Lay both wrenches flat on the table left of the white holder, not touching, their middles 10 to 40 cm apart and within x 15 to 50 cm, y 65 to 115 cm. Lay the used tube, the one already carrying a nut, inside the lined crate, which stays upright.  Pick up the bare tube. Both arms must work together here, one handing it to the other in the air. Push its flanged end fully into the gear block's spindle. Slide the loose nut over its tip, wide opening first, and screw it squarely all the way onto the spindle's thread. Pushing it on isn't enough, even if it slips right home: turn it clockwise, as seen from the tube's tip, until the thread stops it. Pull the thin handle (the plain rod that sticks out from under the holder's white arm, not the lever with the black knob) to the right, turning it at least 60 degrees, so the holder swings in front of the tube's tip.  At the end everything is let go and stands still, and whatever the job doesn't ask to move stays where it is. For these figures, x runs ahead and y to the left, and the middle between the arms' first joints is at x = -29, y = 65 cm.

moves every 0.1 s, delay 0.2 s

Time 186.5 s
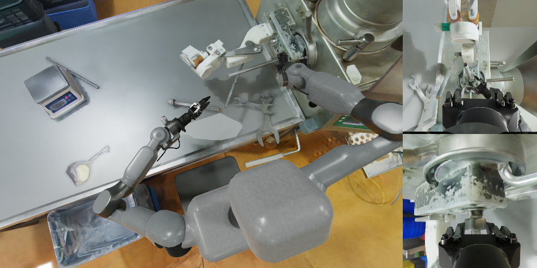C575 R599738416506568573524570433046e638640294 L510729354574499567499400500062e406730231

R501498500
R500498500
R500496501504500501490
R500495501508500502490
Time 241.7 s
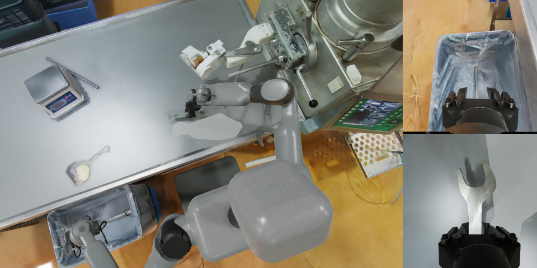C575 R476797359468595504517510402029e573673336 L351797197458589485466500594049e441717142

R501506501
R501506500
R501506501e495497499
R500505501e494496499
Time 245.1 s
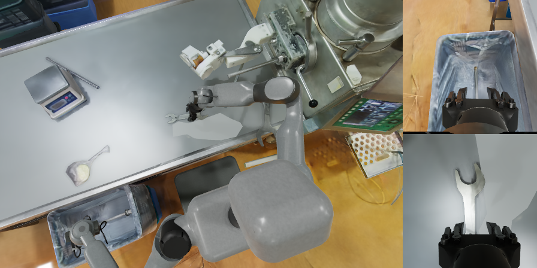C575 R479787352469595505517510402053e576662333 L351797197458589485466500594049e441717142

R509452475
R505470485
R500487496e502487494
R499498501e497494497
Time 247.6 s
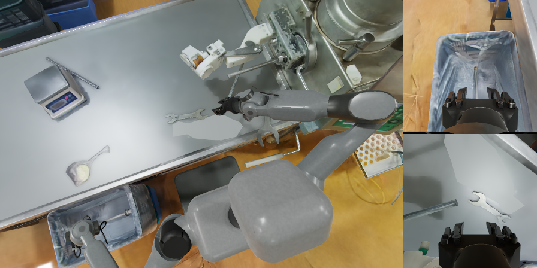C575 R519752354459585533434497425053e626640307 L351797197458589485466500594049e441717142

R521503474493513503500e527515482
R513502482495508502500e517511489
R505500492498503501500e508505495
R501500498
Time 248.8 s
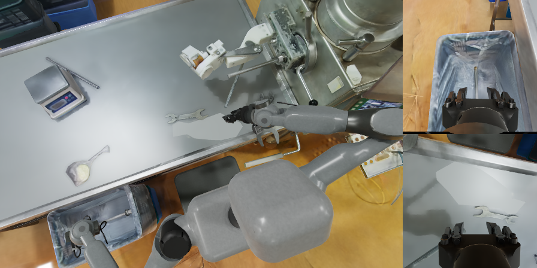C575 R533753344465587534416487447053e641648298 L351797197458589485466500594049e441717142

R578556531508522491500e518534501
R593565519508525490500e520541498
R600567501507526489500e521544495
R598564481505525489500e520543492
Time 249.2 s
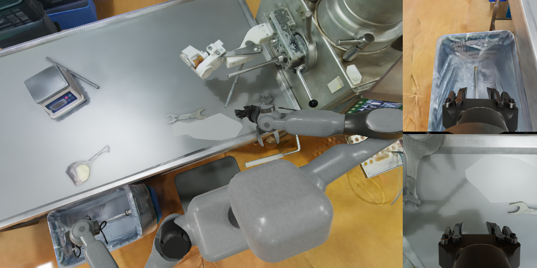C575 R556767358483583553405501468054e645655298 L351797197458589485466500594049e441717142

R585554467503521491500e518538489
R565542463501516493500e514529489
R539526472500510496500e509519492
R515513485499504499500e504509496
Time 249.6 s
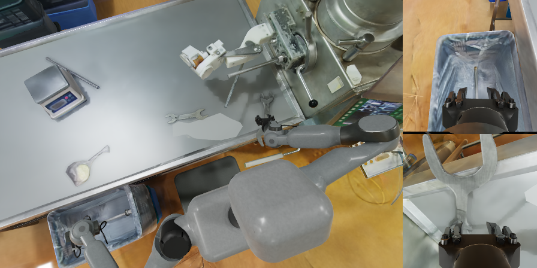C575 R596790353516577562402518503054e652670295 L351797197458589485466500594049e441717142

R503504495
hold
hold
hold
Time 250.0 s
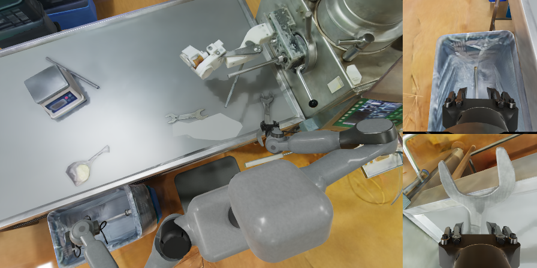C575 R600793349519577561402519506054e654674294 L351797197458589485466500594049e441717142

R500505502
R500511505
R502515507
R503516506
R503513504
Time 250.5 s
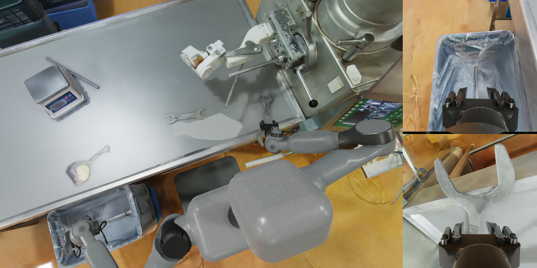C575 R599795351518577561402518506054e654676294 L351797197458589485466500594049e441717142

R503512505
R503512507
R504512509
R503507506500500499460
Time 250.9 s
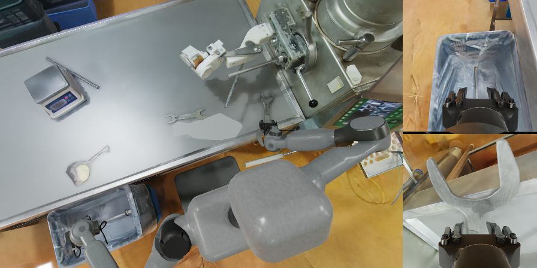C575 R600800353518577561402518506054e652678298 L351797197458589485466500594049e441717142

R502503502500500499460
R501500500500500500460
R500500500500500500470
R500501500500500500470
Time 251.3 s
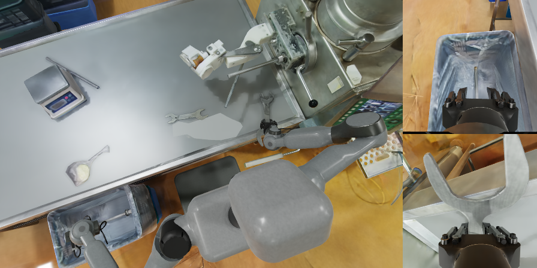C575 R601802355519577561402519507031e650677301 L351797197458589485466500594049e441717142

R500501500500500500470
R500486500
R500472500
R498454504
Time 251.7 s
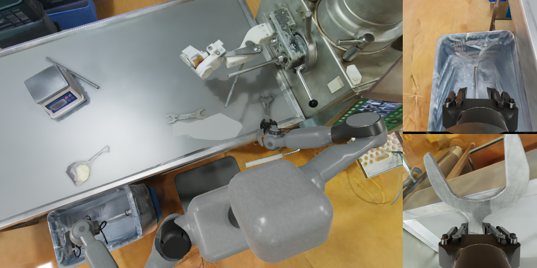C575 R601801353519578560402520505031e651676299 L351797197458589485466500594049e441717142

R494443510503502503490e491443494
R496456511503501501490e485445507
R500469517506497498490
R501491508503499499490
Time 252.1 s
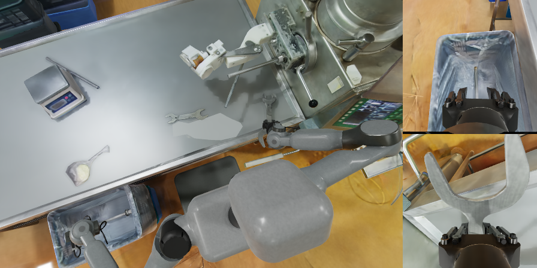C575 R600790351519580557402518507031e654670292 L351797197458589485466500594049e441717142

R500496503
R499496504
R499497504
R499498503
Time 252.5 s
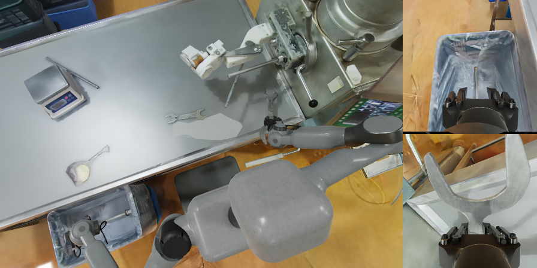C575 R601785354519578560402519507031e652664293 L351797197458589485466500594049e441717142

R499498502
hold
hold
hold
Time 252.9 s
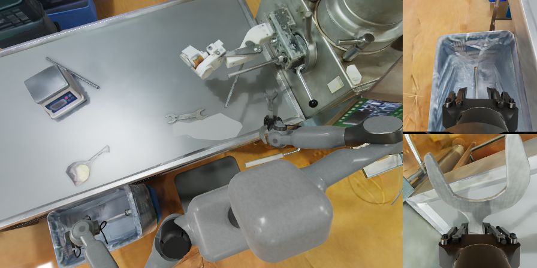C575 R600785354519577561402519507031e652664293 L351797197458589485466500594049e441717142

R494499503500498501490e497495503
R476496511501491502490e488487513
R450494518501482503490e474478526
R422496515500474506490e461474538
R397503500496469508490e450478546
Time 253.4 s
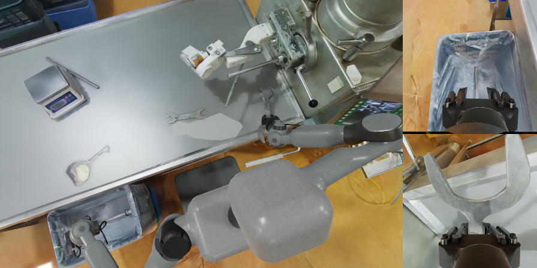C575 R593784357511577562401516498031e648661297 L351797197458589485466500594049e441717142

R383510478493466510490e443487550
R382514459491467511490e442497548
R402515450491473509490e450505539
R437511462493483506490e466507525
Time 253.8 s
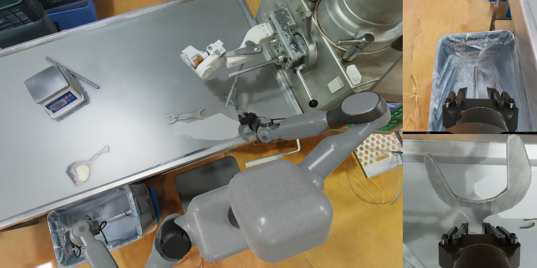C575 R551785354474580554410500456031e631654312 L351797197458589485466500594049e441717142

R474506482497493503490e484504511
R495502497
hold
hold
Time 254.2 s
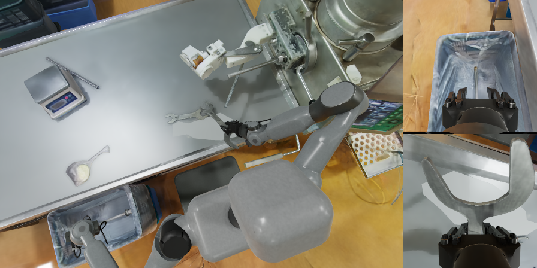C575 R529788341458581541421490439031e619656321 L351797197458589485466500594049e441717142

hold
hold
R495501501500498499490e497501502
R480503503502491498490e489504508
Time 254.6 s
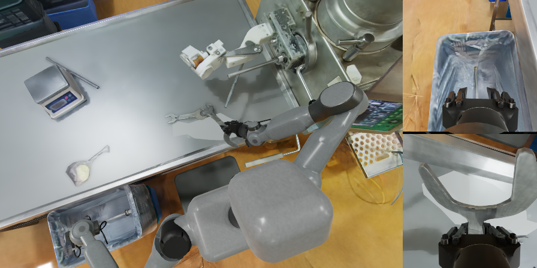C575 R529788342458581542421490439031e618656322 L351797197458589485466500594049e441717142

R458505504505482498490e477510515
R437507501506474498490e466517521
R421509495507469497490e458525525
R409509489509467497490e451533525
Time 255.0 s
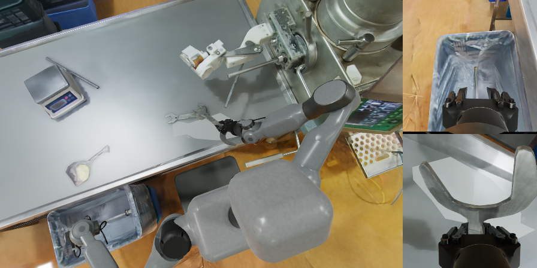C575 R515790342452580535437496422031e610660327 L351797197458589485466500594049e441717142

R401509481509468499490e447541524
R399507475509471500490e447547519
R403504472508475501490e449551513
R411499472506481502490e454549507
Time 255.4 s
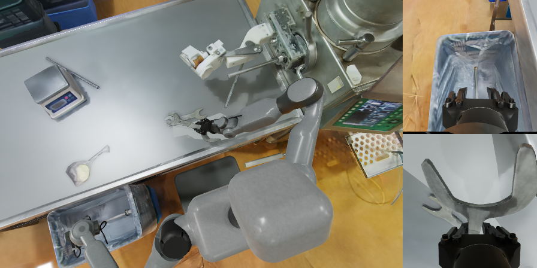C575 R479794337442578522478511403031e592674334 L351797197458589485466500594049e441717142

R426496477505487502490e461544502
R443495482503491502490e471535499
R465496488501495502490e482522499
R484498495e493510499
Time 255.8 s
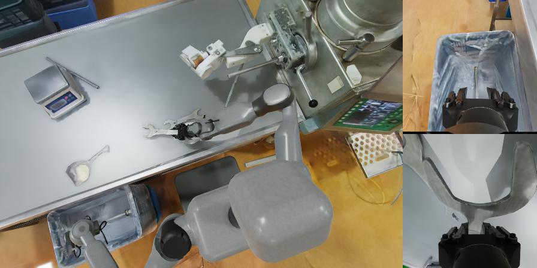C575 R450794328437576515499519402031e578689337 L351797197458589485466500594049e441717142

R496499499
R499498500
R498497501
R498497501
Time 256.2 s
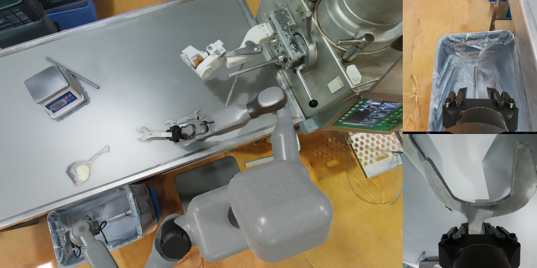C575 R447794327436576514500519402031e575694337 L351797197458589485466500594049e441717142

R498497501
R499498501
hold
hold
R500503501
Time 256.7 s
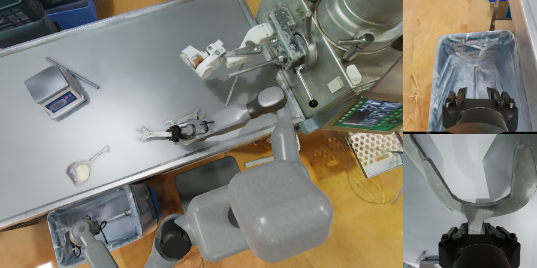C575 R447793327436576515500519402031e575694337 L351797197458589485466500594049e441717142

R500507501
R500510500
R501511498
R501509498
R501508499
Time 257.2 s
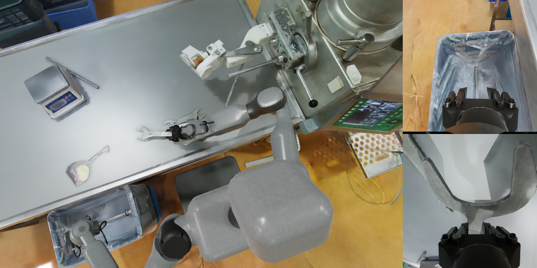C575 R446795327436575515500519402031e574695336 L351797197458589485466500594049e441717142

R500508499
R500508499
R501507498e502509499
R502508498e502510499
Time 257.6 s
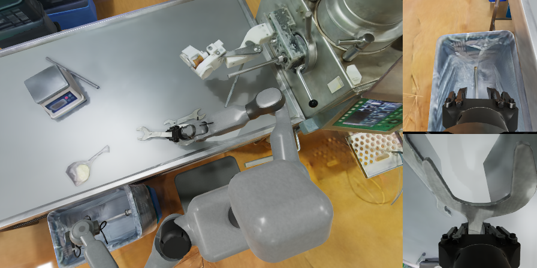C575 R446797328436575515500519402031e574696336 L351797197458589485466500594049e441717142

R502508498
R502508499
R501507499
R501508499
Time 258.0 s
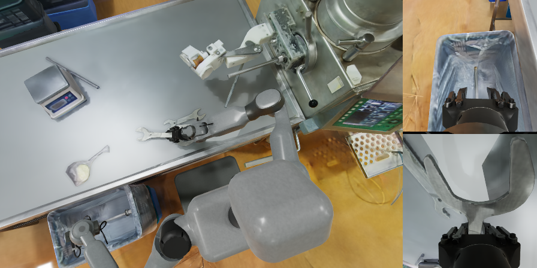C575 R446799327436575515500519402031e574699336 L351797197458589485466500594049e441717142

R502508499
R502509498
R502508498
R502506497499500500524
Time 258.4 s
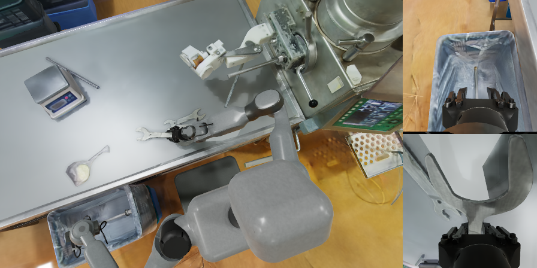C575 R446801328436575515500519402031e574700336 L351797197458589485466500594049e441717142

R501504497499500500524e502506499
R502504498499500499521
R506508498499501498507
R506508499
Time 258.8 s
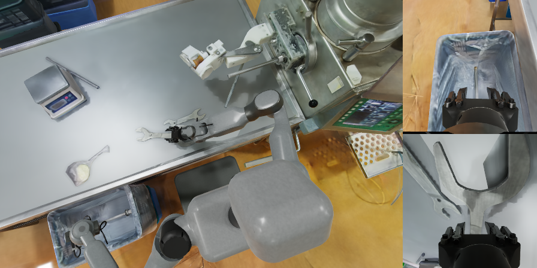C575 R445800328435574515499520402050e574701336 L351797197458589485466500594049e441717142

R505506498
R503504498
R502502499
hold
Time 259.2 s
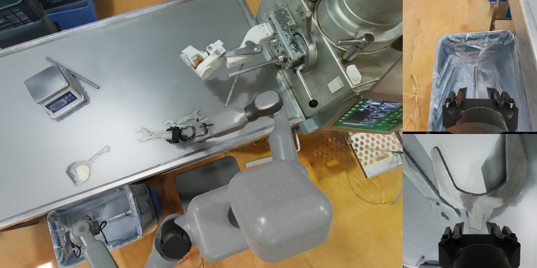C575 R446802327436575515499519402053e574701336 L351797197458589485466500594049e441717142

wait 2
R501485498
R501469498
R499451493501499502487
R501445489501500502487
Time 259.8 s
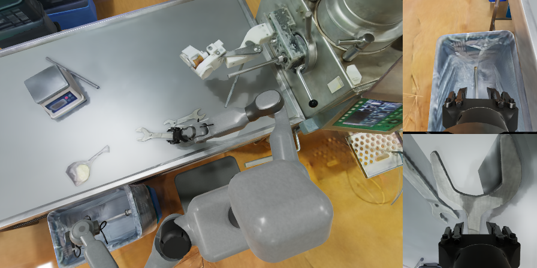C575 R447798326437576514499518402053e576699336 L351797197458589485466500594049e441717142

R504443483501500501477
R504441482501499501484e506459501
R503440481501499502477e504453500
R504440483502499502484
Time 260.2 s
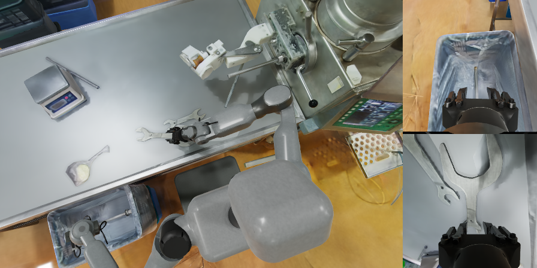C575 R450778319437576514499517401030e580688337 L351797197458589485466500594049e441717142

R505442482502499501476
R504441482501500501483e504451493
R500461490501500502492e501462494
R498482499503499501500
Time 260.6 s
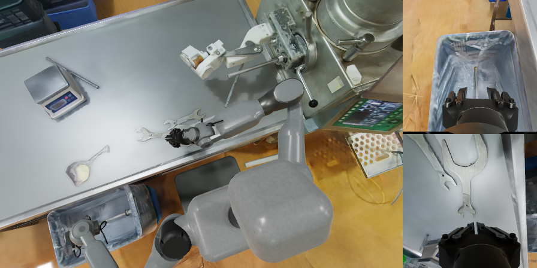C575 R453757311437576514498516401000e581675336 L351797197458589485466500594049e441717142

hold
hold
hold
hold
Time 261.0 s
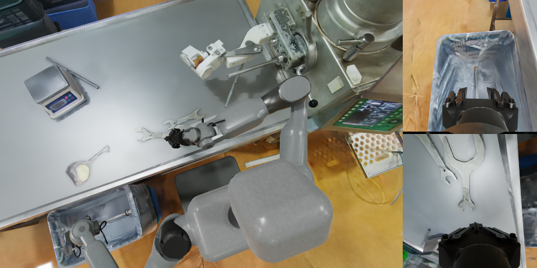C575 R452752311436575515499518402000e582668335 L351797197458589485466500594049e441717142

R501497507500502501500e504500500
R508493526498510502500e515501499
R520489551495520503500e530501498
R535484573494528503500e543502495
R552482588492535504500e554504492
R569483592490540504500e561506487
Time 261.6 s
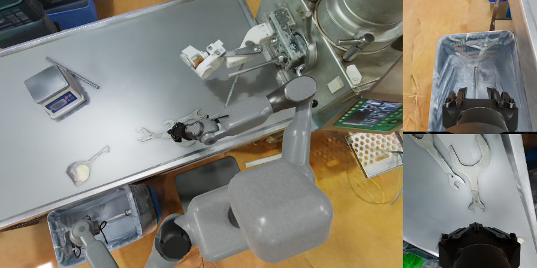C575 R458750323438575523481514403000e589668334 L351797197458589485466500594049e441717142

R585487588489543503500e563507482
R595491576488542502500e562509477
R599496559487540502500e559510474
R595499542487536501500e553510472
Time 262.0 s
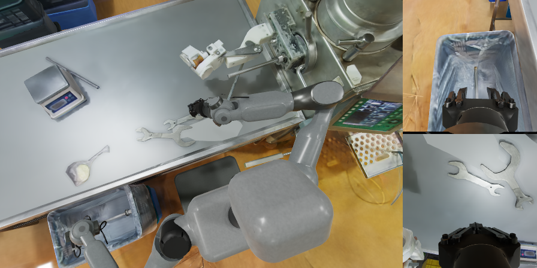C575 R486746356455579542432500427000e611670329 L351797197458589485466500594049e441717142

R583501525487530501500e544510474
R563501514490522501500e533508478
R539500508494514501500e521505485
R516499504498506501500e509502493
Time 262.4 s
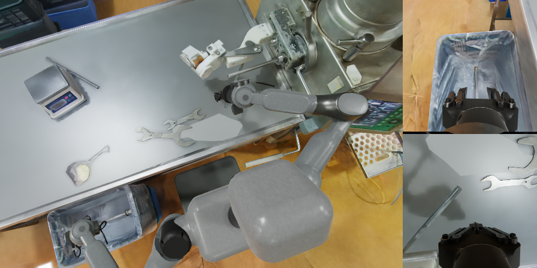C575 R524747370476588542405489469000e630674320 L351797197458589485466500594049e441717142

R504498502
hold
hold
hold
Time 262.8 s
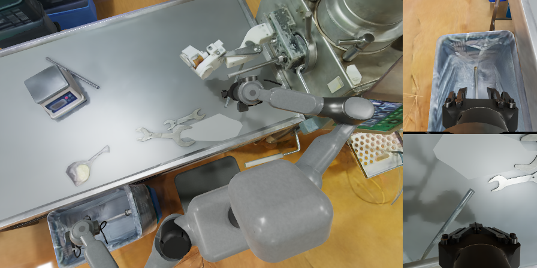C575 R528747371478588541404488475000e633675317 L351797197458589485466500594049e441717142

R500506501
R500512501
R501517499
R501517499
R501517499
R501517499
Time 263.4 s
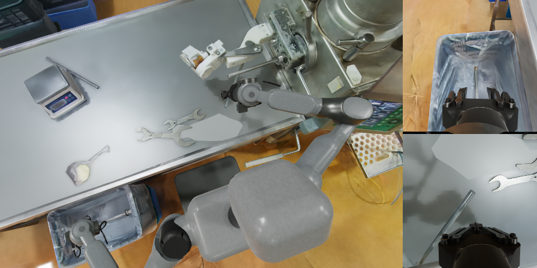C575 R528751372478588542404488475000e633676318 L351797197458589485466500594049e441717142

R501517499
R501514499
R506511497
R510509496500501501500
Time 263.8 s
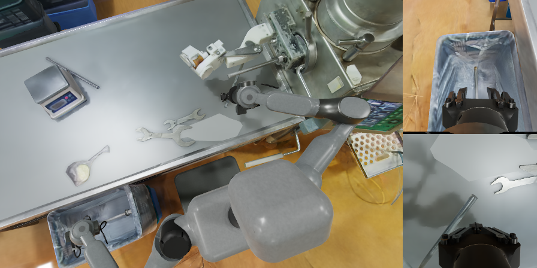C575 R528757372478588542404488475000e634677318 L351797197458589485466500594049e441717142

R513509495
R514510495500502500500
R514509495
R514509494500502501500
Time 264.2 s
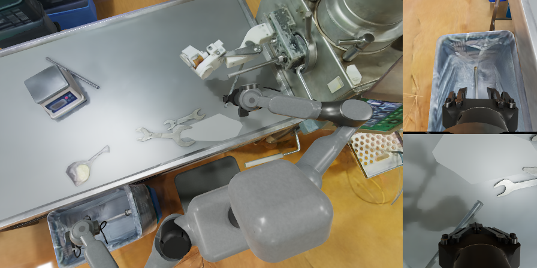C575 R532760370477588543404487476000e637679315 L351797197458589485466500594049e441717142

R513509495
R515508495500502500500
R516504495500503500500
R517503494500504501500
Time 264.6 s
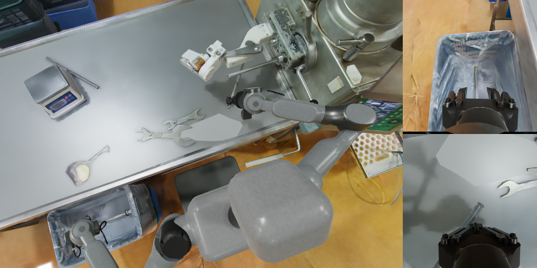C575 R536762369477587544404486478000e641681311 L351797197458589485466500594049e441717142

R518503494500503501500
R518503494500503501500
R518503494500504501500
R517504494500504501500
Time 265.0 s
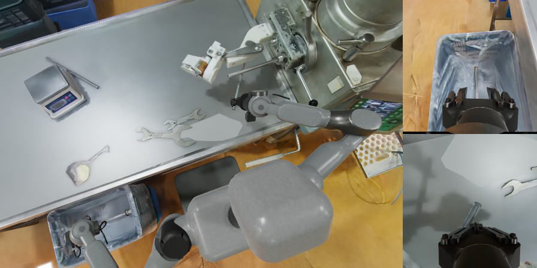C575 R541761368477586546403484481000e645682307 L351797197458589485466500594049e441717142

R514504495
R514504496500502501500
R516503496501503501500
R519503496500504501500
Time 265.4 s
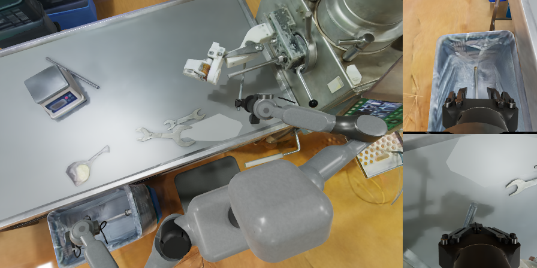C575 R546761367477584548403482485000e650684301 L351797197458589485466500594049e441717142

R519504496500504501500
R518503497500504501500
R518503497500504501500
R518503497500503501500
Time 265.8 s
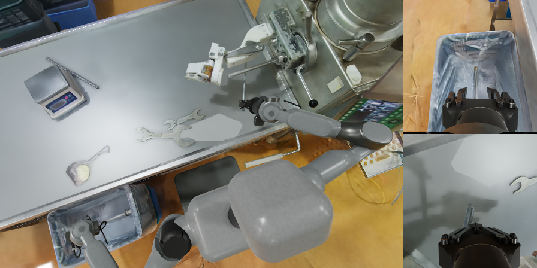C575 R553761366478583551403480489000e654685294 L351797197458589485466500594049e441717142

R515504497500503501500
R516504498500503501500
R517504498500503501500
R519504498500504500500
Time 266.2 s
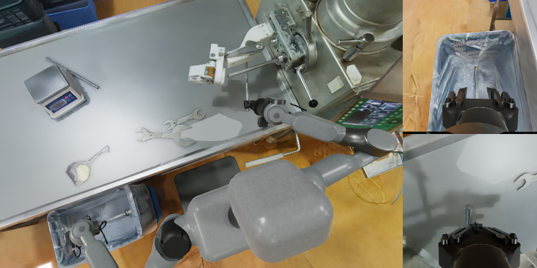C575 R558761366478582553403478492000e658687288 L351797197458589485466500594049e441717142

R519504498500504500500
R518504499500504501500
R518504499500504501500
R519504499500504501500
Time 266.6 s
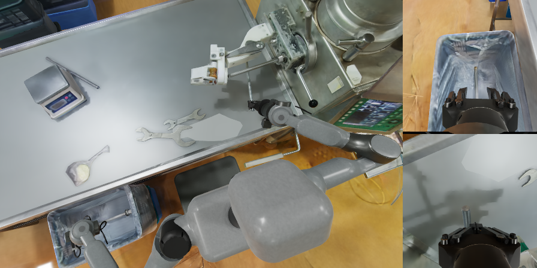C575 R563761366479581555403477496000e660688283 L351797197458589485466500594049e441717142

R516504498
R516504499500503501500
R516503501501504501500
R518503502501504501500
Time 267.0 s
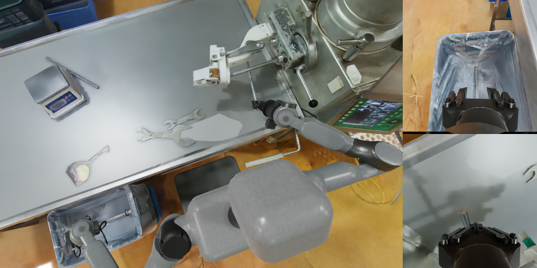C575 R569761366479580557403475499000e663689275 L351797197458589485466500594049e441717142

R518503501500504501500
R519503502500504501500
R519503503500504500500
R520503503501504500500
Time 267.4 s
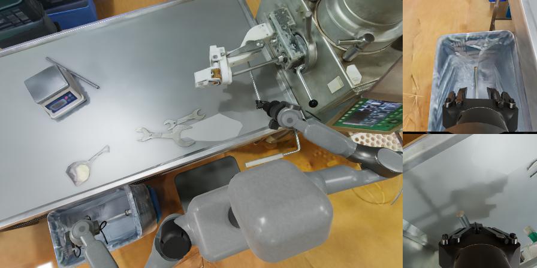C575 R575761367480578559404473503000e664690270 L351797197458589485466500594049e441717142

R516503502501504500500
R516503503500504501500
R516502504500504501500
R519502506501505500500
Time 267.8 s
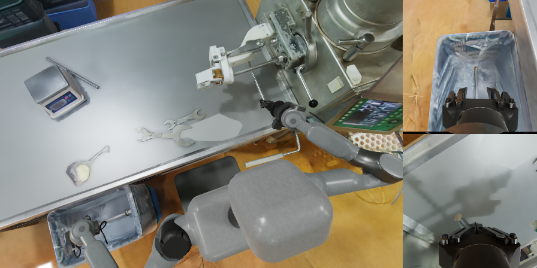C575 R580761368482577561404472507000e665691265 L351797197458589485466500594049e441717142

R519502506501506500500
R518502505500505501500
R518502505500505501500
R519502506501505500500
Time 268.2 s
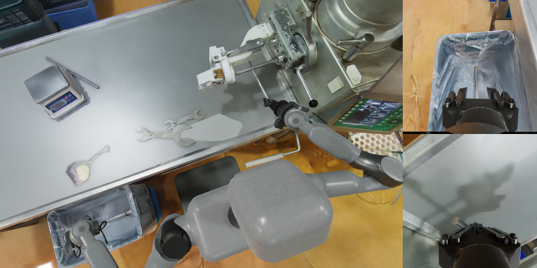C575 R586761371485576563405471512000e666691262 L351797197458589485466500594049e441717142

R515502505501504500500
R515502505500504500500
R516502506500505500500
R517502507501505501500
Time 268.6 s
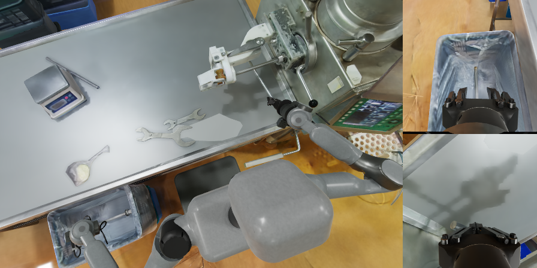C575 R591761373487575565406470517000e666692260 L351797197458589485466500594049e441717142

R517502507501505501500
R518502507501505500500
R518502507501505500500
R517501507501505500500
